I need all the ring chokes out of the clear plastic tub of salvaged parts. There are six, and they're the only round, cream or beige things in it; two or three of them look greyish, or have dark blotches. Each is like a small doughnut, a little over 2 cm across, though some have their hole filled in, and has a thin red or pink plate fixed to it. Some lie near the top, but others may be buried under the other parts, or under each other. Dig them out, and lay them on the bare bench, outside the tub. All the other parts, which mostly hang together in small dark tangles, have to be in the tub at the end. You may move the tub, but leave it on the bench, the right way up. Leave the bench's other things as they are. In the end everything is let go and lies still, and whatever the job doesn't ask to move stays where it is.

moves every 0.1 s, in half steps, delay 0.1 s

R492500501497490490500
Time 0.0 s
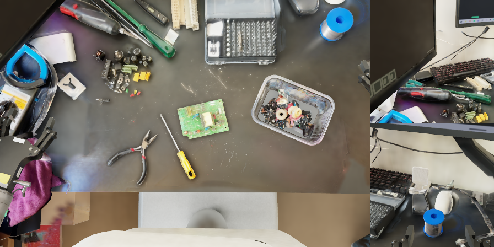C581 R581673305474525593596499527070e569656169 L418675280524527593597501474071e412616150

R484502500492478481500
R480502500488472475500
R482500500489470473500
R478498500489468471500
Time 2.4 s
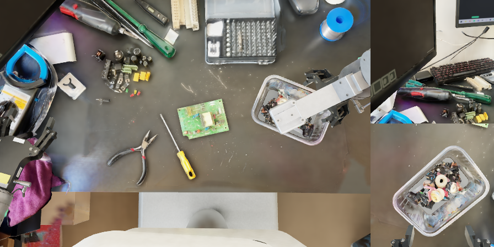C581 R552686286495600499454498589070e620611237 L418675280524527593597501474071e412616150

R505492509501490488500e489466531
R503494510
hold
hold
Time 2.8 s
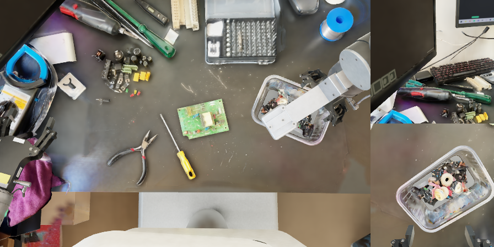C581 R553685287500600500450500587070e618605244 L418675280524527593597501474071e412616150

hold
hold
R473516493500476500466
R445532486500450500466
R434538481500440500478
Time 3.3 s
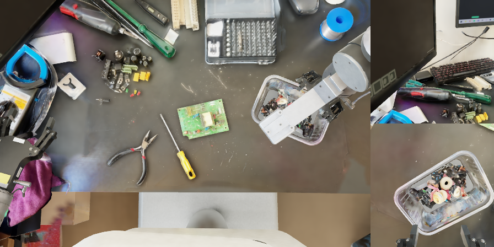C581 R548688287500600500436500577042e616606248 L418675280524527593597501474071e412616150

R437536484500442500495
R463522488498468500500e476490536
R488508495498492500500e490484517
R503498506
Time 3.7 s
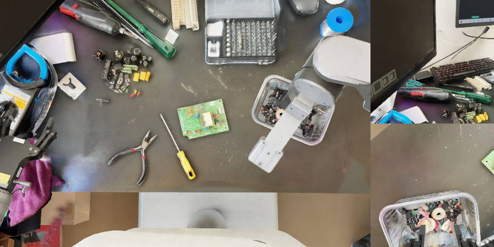C581 R540693284500600500419500558037e612607255 L418675280524527593597501474071e412616150

hold
hold
hold
R504500500500476500500
R510500501500452500500
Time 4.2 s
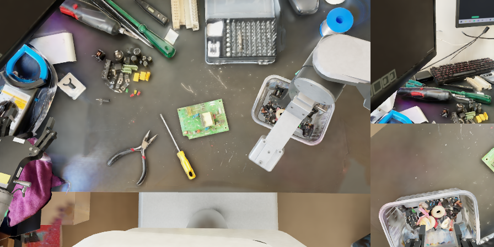C581 R540693284500600500414500552037e612605255 L418675280524527593597501474071e412616150

R516500504500446500500
R516500504500446500500e504470498
R516500502500446500500e502466500
R518496506502446498500
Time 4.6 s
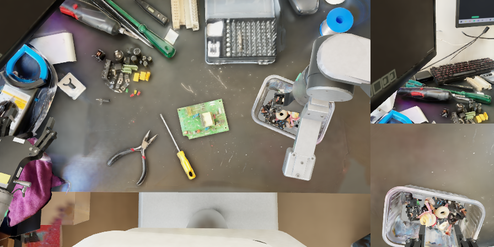C581 R542693284500600499401500512037e612602254 L418675280524527593597501474071e412616150

R516498504502446500500
R516500502500446500500
R516500502500446500500e502484498
R512498503500446500500e500486498
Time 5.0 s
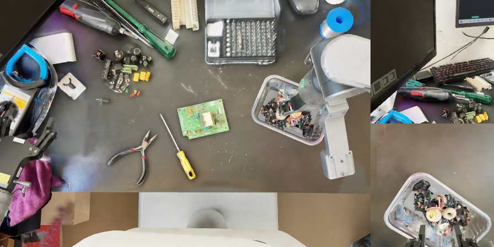C581 R545693285499600500405499470037e613599254 L418675280524527593597501474071e412616150

R510498503500472498500
hold
hold
hold
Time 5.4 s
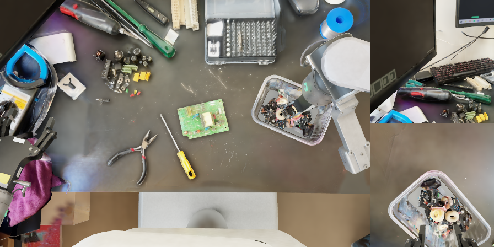C581 R546693285500600500409500459037e613599254 L418675280524527593597501474071e412616150

R502518500
R502538498500504500500
R501544494
R501540494
R500530496
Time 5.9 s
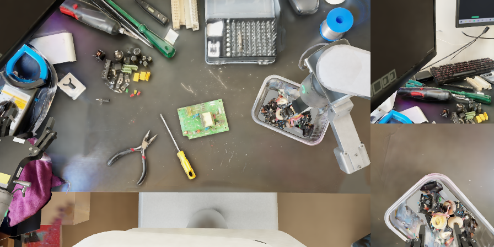C581 R547700286500600501408500460037e612601255 L418675280524527593597501474071e412616150

R499524494
R498516496
R498510496
R500506498500500500494
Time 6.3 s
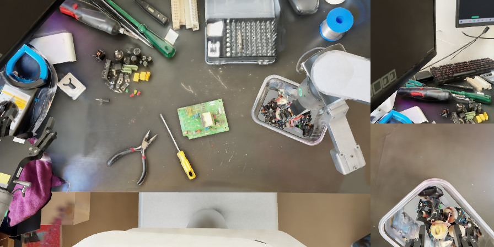C581 R547703285500600500408500460037e611603256 L418675280524527593597501474071e412616150

R500506498500500500494
R500504498500500500487
R500500498498500500487
R498500498498500500487
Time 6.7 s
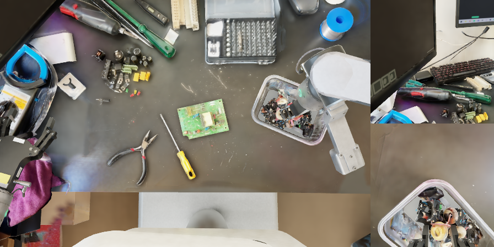C581 R547704285500600500408500460023e611603256 L418675280524527593597501474071e412616150

R500502500500498500488
R500492500500500500488
R500482496500500500494
R500474500502498500494
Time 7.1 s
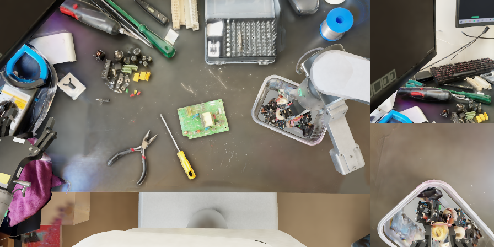C581 R547702285500600500408500460021e611602255 L418675280524527593597501474071e412616150

R498468502500500502494
R495462506500508500504
R491456507502516500500
R483460510502528500500
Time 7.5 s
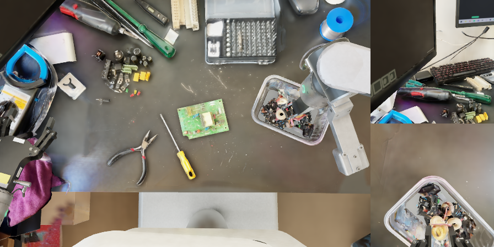C581 R546696285500600499406500466021e612600255 L418675280524527593597501474071e412616150

R481466512502540500500
R481474512502544500500
R481480510502544500500e486474515
R487488507502524500500e489478513
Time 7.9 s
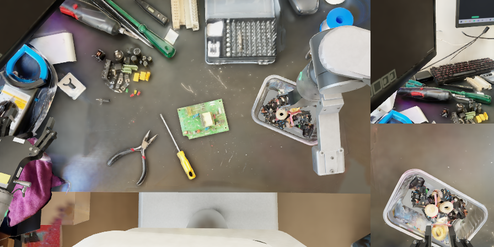C581 R542690286499600499400499499021e611597256 L418675280524527593597501474071e412616150

R497494506
hold
hold
R516502526500502500500
R535504554
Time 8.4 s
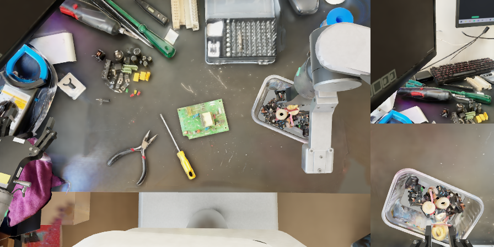C581 R543690288500600500400500501021e610595257 L418675280524527593597501474071e412616150

R554510582500506500500
R561514591500510500500
R549544571500510498500e486506517
R533570548500506498500e482520522
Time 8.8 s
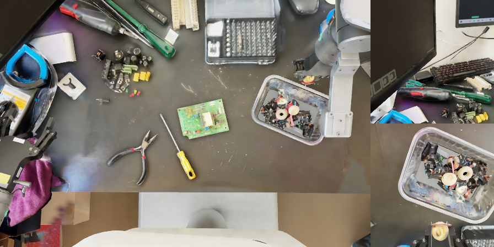C581 R553694305499600501400499506021e609596258 L418675280524527593597501474071e412616150

R518574518498504500500
R506568501498506500500
R501554494
R501540494498502500500
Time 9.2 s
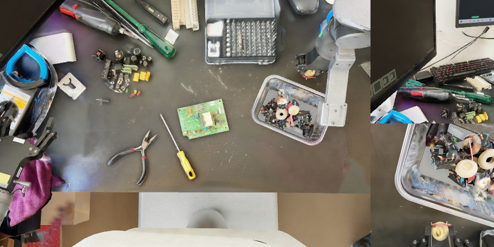C581 R555707307500600501400500509021e607600261 L418675280524527593597501474071e412616150

R500520498498502500514
R500506498498502500512
R500498500500500500508
R500494500
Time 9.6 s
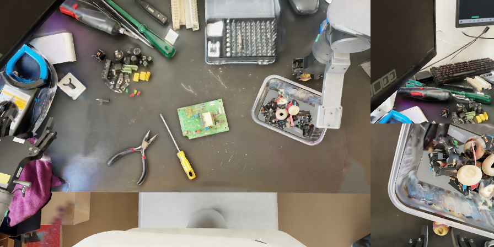C581 R555709307500600500400500509032e606601262 L418675280524527593597501474071e412616150

R500466500496502500500
R500438500494502501500
R487422487490504503500
R478418462484506502500
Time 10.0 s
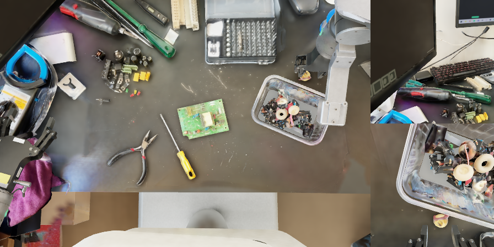C581 R555700304499600493401500512032e607598261 L418675280524527593597501474071e412616150

R469448449483504504500
R466478442483506504500
R473496445480506502500
R478500458480504502500
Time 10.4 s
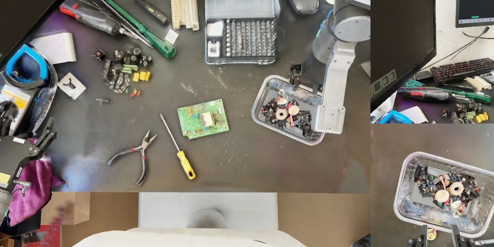C581 R548692293496598480401499517032e607594261 L418675280524527593597501474071e412616150

R490502481488504501500e484482515
R498502496e489480509
R504498504
hold
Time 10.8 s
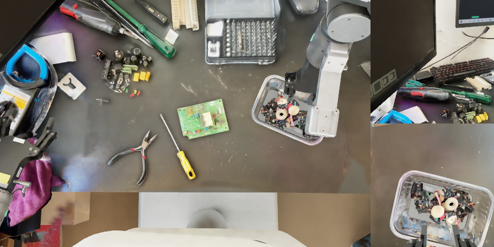C581 R547693290495597474402500519032e605593263 L418675280524527593597501474071e412616150

hold
hold
R500514498495486510500
R501530494488474517500
R503538492484474517500
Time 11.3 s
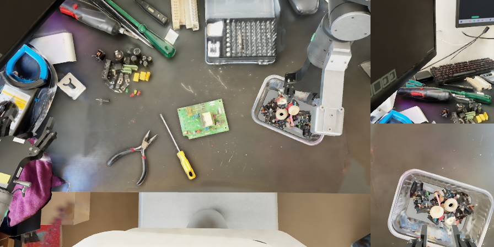C581 R547695290492595470401494508032e603594264 L418675280524527593597501474071e412616150

R501538492482474516500e474524523
R499536490489484509500e482518516
R501536488
R497528486
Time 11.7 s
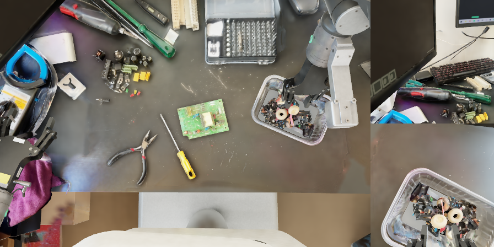C581 R547702288489592462401487497032e601599267 L418675280524527593597501474071e412616150

R497520490
R497512494
R496508496
R498506498500500500494
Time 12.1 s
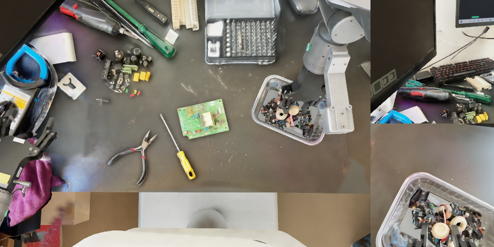C581 R547705286489592462401487497032e600601267 L418675280524527593597501474071e412616150

R498504500500500500494
R498502500500500500487
R500502498500500500487
R502492502500502500487
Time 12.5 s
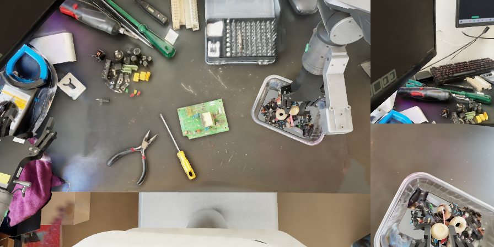C581 R546705286489592462401487497023e600601267 L418675280524527593597501474071e412616150

R501484506500502500488
R505472513502500500494
R507464515502498500494
R506454525508502497494
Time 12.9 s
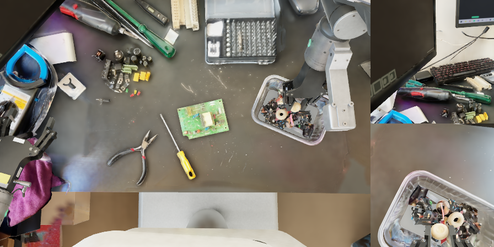C581 R547701288489592462401487497022e601598266 L418675280524527593597501474071e412616150

R505446535515506495504
R500454542529510491500
R499466546540514486500
R495472534542514486500e518466478
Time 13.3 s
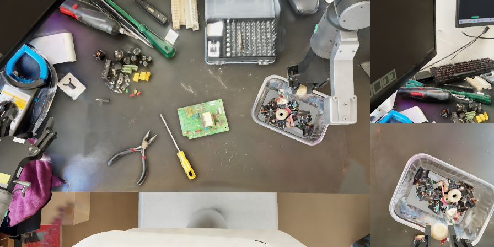C581 R548693297494598481400495504022e604592263 L418675280524527593597501474071e412616150

R495476530544514486500e514470481
R497486514523508492500
R496494498
hold
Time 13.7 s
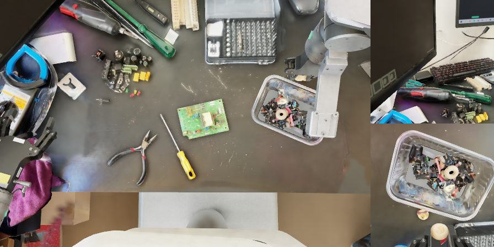C581 R547690301499600500400499510022e606588261 L418675280524527593597501474071e412616150

hold
hold
R511504535500496498500
R521508570500494500500
R524538581502494500500
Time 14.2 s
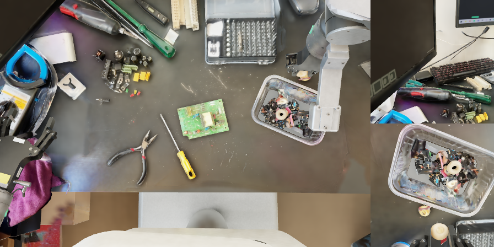C581 R549690308500600499400500507022e604589263 L418675280524527593597501474071e412616150

R523564575502494500500
R513578535498494500500
R505578509498494500500
R499562494
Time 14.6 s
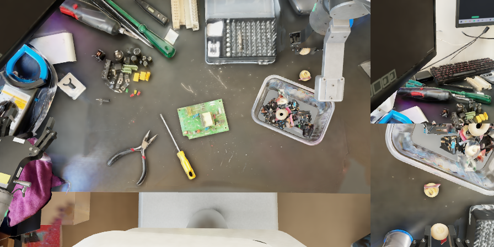C581 R552704318499600501400499502022e599595268 L418675280524527593597501474071e412616150

R501546494e493536505
R500524498498498500514e498524502
R498510496498500500512
R498498500500500500508
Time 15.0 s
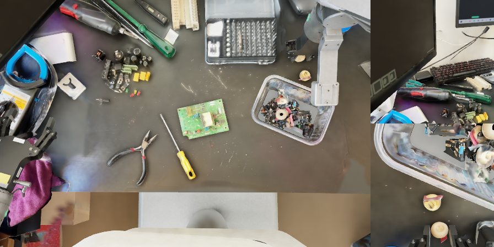C581 R552709317500600500400500501033e598599269 L418675280524527593597501474071e412616150

R498494500
R498462498
R498432498
R487418473502496500500
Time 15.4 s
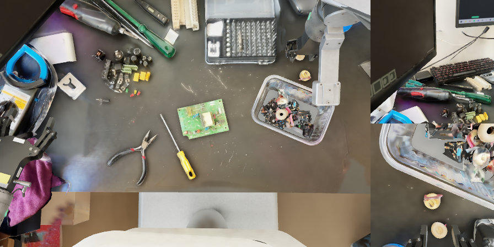C581 R552703317500600499400500501033e600597267 L418675280524527593597501474071e412616150

R476420439502494500500
R463452410502492502500e538486464
R460484396502492502500e531502469
R460500396498492502500
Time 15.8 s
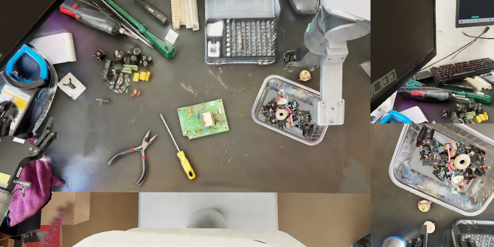C581 R545693301500600501400500497033e605592262 L418675280524527593597501474071e412616150

R467500408498492500500
R475498431500494500500
R480500444500494500500
R491500471
